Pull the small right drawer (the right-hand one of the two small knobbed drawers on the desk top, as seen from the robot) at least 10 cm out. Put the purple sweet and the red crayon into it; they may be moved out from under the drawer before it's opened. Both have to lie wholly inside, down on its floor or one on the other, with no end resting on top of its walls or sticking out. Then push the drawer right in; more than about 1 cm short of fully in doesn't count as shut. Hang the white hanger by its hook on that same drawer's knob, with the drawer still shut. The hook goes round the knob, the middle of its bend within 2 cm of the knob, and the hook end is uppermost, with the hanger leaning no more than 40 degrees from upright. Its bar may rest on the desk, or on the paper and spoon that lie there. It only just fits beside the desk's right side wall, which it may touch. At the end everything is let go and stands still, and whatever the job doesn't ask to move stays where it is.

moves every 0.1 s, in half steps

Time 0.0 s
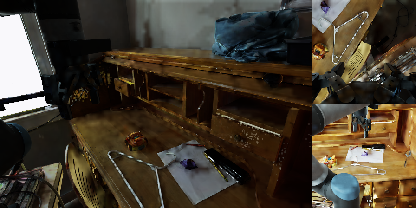C523 R455545342499600500465499406085

R515506501501496496500
R531510500502492491500
R568524503504480479500
R592534502504474471500
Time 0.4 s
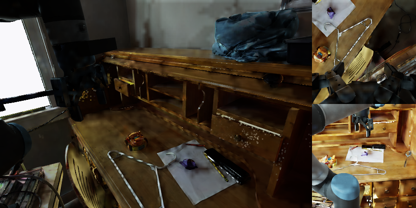C523 R463546342508600502472504404085

R619548505505464462500
R627550504506462460500
R633554504508458456500
R633552504508458456500
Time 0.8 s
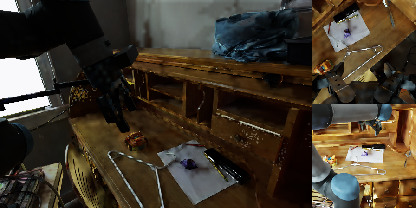C523 R486554343533594510498512401085

R634554506507458454500
R634552506508458456500
R631554505508458456500
R631552505508458456500
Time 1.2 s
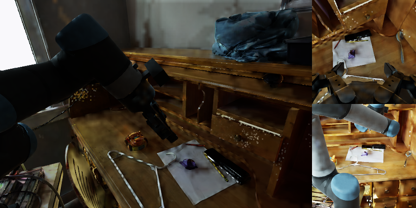C523 R511563344554580526528512405085

R632554507508458456500
R632554507508460456500
R623550504506462460500
R613546504505466462500
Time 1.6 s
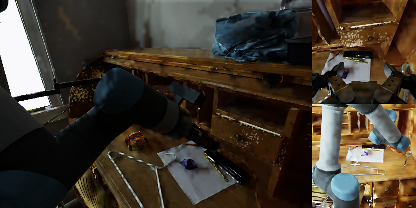C523 R535571345565562544553505415085

R582534502503476475500
R558526503503484483500
R524512499503492493500
R510508500
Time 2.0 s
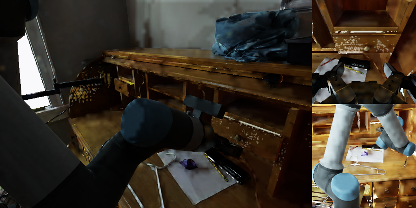C523 R544574346566554552561500421085

hold
R500504500
R500504500
R500504500
R498504500
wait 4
R511508506500500498460
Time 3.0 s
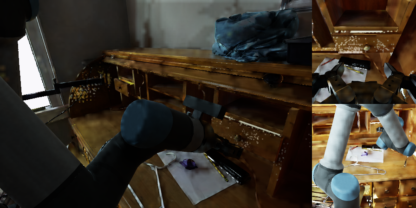C523 R544575346566554552562500421085

R523514514502500498460
R549526529503500495460
R563530539505500495474
R563526539505498493490
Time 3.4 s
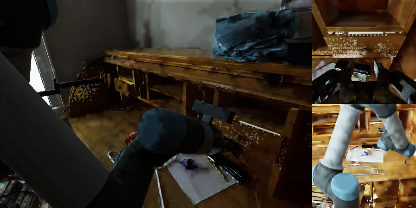C523 R553579351567552553562500421043

R549514531
R535502524
R529498523
R517496513
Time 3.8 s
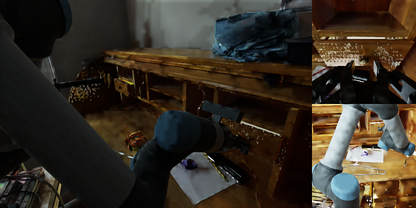C523 R559581355568550554562500422042

R507498507
hold
hold
R502498502500500500460
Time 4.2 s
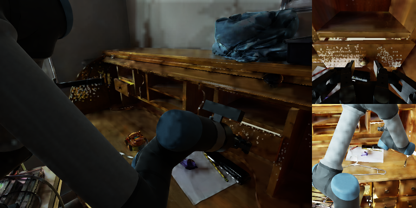C523 R560581355568550554562500422042

R502498502500500500460
R500498502500500500460
R500498500500500500475
R500498502500500500481
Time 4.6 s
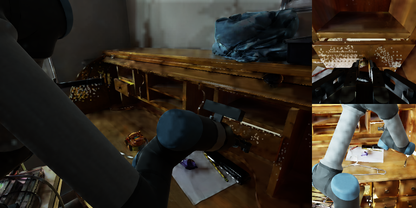C523 R560580355568550554562500422019

R500500502500500500481
R488498492500500500481
R476498482
R452498465
R440498453
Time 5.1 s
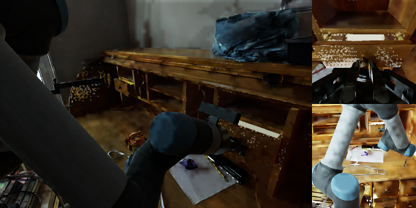C523 R555580351568550554562500422019

R430498444
R430498444
R430498444
R430498444
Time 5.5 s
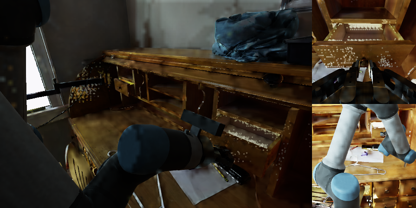C523 R542580341568550554562500422019

R443498456
R457498466
R478498484
R490498492
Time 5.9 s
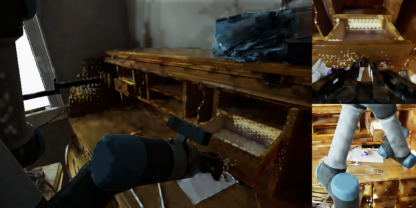C523 R535580336568550554562500422019

R498498498500500500517
R498498498500500500517
R498498500500500500517
R500498500500500498509
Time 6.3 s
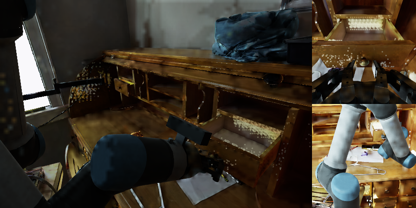C523 R535580336568550554562500422036

hold
hold
hold
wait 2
R488502490
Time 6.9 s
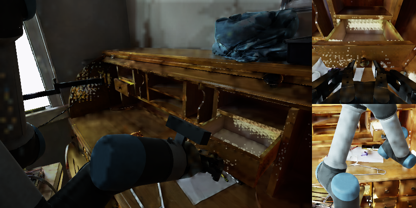C523 R535580336568550554562500422036

R476502480
R460504483500502502500
R456506494
R447516533497504505500
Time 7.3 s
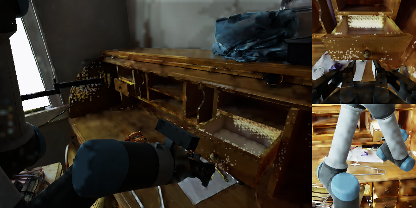C523 R528581334568551553561501421036

R443524562495506505500
R431534595493508507500
R427538604494508509500
R431542615492508510500
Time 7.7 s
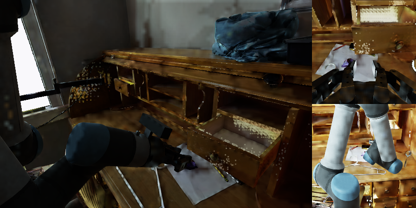C523 R516587350568556548557501418036

R438546620494508509500
R461552626495506507500
R480558628495506507500
R514560626497504505500
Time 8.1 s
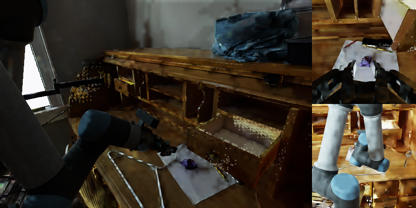C523 R510597372567561543554500416036

R532562624
R556562617
R563562614
R565556603
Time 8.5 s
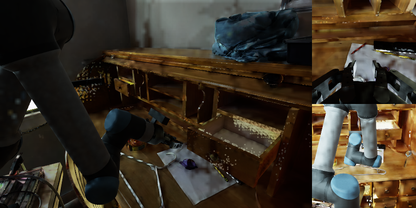C523 R519607393567561542553500415036

R562552596
R544540571
R532530551
R512514522
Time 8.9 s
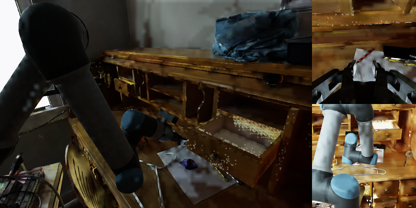C523 R527614405567561542553500415036

R506508511
hold
hold
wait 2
R512510508
